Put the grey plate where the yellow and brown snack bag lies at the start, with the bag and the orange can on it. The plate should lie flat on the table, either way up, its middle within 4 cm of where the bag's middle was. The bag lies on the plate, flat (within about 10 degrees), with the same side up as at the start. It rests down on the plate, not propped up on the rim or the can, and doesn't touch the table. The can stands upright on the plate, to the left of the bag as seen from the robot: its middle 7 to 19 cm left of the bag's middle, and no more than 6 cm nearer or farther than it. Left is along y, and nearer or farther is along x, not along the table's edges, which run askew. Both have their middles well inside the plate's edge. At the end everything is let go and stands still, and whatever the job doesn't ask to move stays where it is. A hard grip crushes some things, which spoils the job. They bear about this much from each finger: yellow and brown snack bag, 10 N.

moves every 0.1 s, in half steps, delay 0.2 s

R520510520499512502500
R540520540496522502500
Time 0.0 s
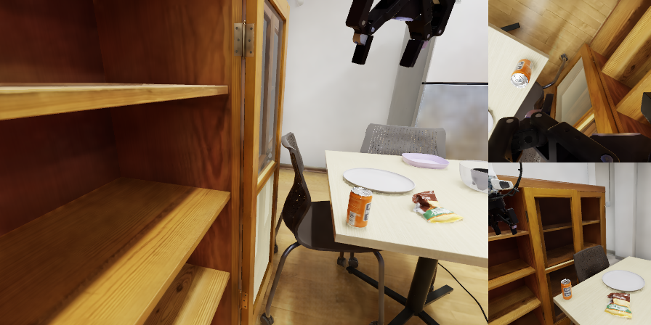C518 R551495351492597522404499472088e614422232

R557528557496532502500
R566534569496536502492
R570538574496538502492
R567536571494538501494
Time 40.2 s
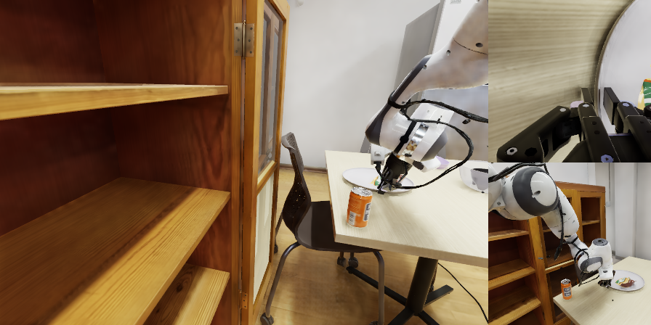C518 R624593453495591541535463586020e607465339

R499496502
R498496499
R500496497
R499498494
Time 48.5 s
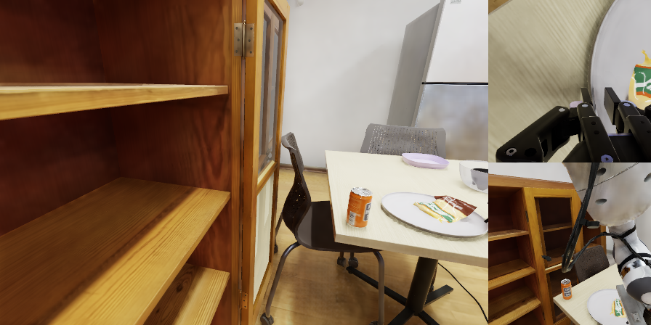C518 R667585393460590518446461574028e647444307

R421362476495490489517
R381394482496480482508
R346434491495472476513
R329462496493468472506
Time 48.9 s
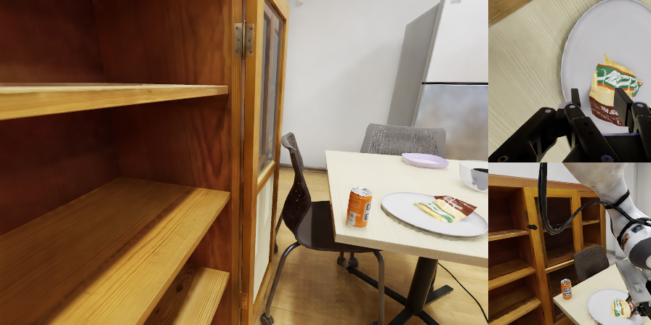C518 R662563393462591517440462570048e638433301

R330478502494468471512
R338486505497468470507
R344486507500470470512
R350484509501470471506
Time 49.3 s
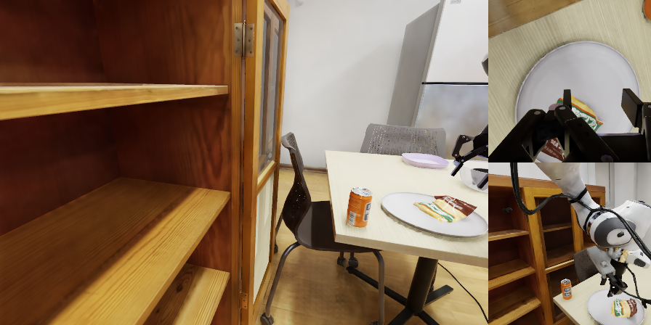C518 R635559396470595507423472557061e625427300

R350484511501470471511
R351482514503470472506
R351482517503470472513
R350482519503468472508
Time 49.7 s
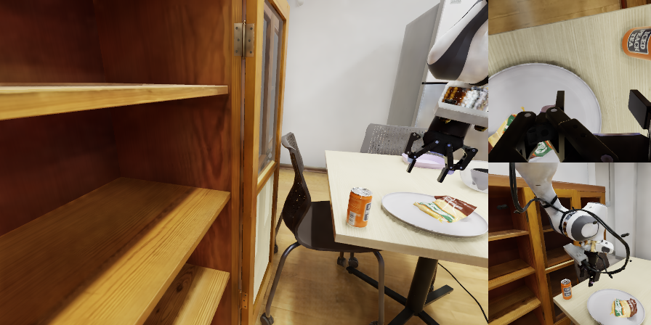C518 R610558399482598501410483541073e616425302

R348480525505468474514
R347480529503468475506
R395488522500480483505
R442496515499492492500
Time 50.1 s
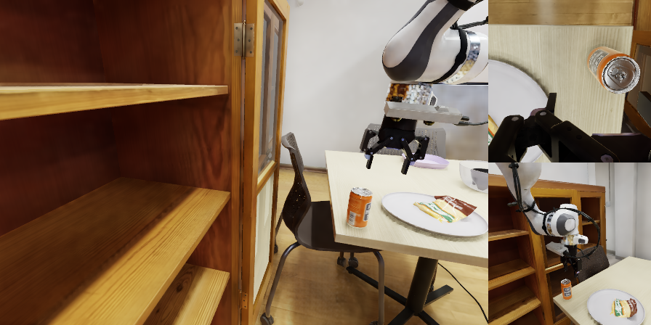C518 R586555402496600501402496522088e608425304

R486502509
R507506508
R506504505
R503502502
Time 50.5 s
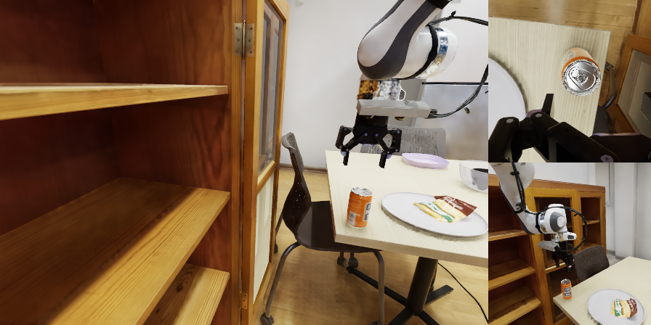C518 R579554403499600501401499517088e605426305

hold
hold
hold
R496500499
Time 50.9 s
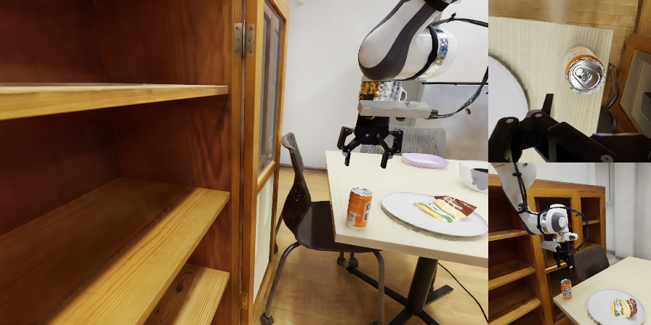C518 R580555404499600500402499518088e605426306

hold
hold
hold
hold
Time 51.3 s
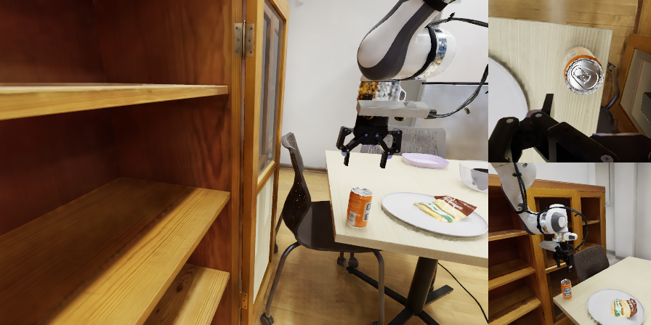C518 R579555404499600500402499518088e605426306

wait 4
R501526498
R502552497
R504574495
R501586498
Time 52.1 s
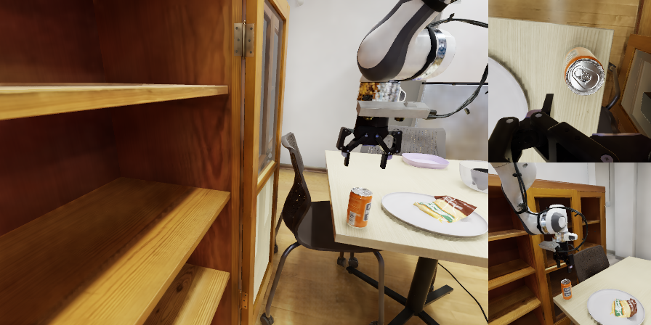C518 R580556403500600499402500518088e605427308

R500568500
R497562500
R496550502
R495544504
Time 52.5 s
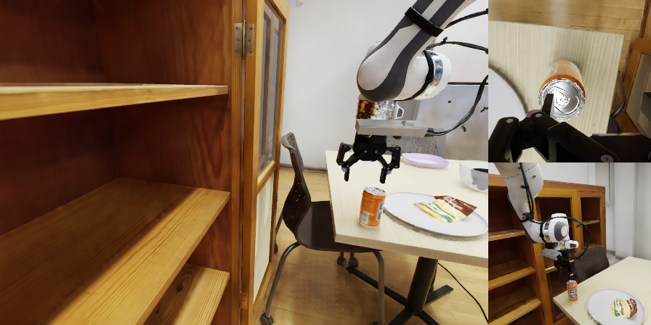C518 R581567403500600498402501518088e606431313

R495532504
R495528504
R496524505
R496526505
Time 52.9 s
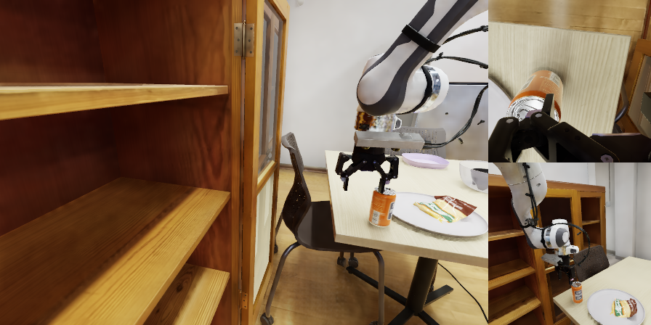C518 R581573402500600498402501518088e606433316

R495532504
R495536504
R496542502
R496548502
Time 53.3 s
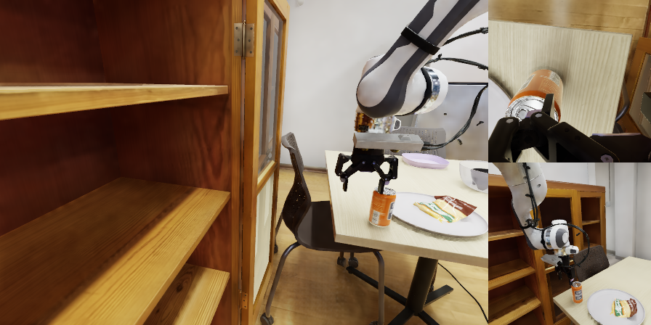C518 R581573403501600499402502518088e606433316

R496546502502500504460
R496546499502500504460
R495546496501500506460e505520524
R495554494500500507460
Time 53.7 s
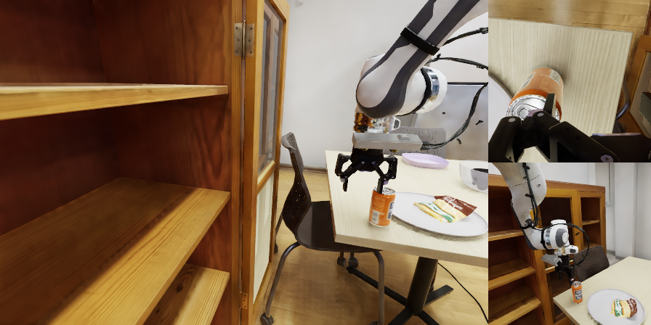C518 R581572404503600500402503518075e605433316

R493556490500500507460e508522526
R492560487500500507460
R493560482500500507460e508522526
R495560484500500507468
